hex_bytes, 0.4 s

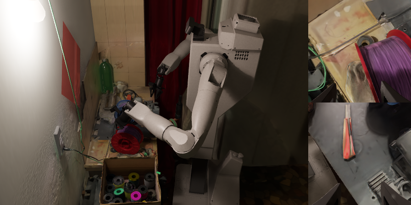R -2 1180 1804, -33 85 -42, -79 0 62, 43. L -217 1117 1371, -42 87 26, 53 0 85, 48. Camera 1379, 0 56 83, 100 0 0

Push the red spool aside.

8008008008008008008398FF98293180D7B27CF76E
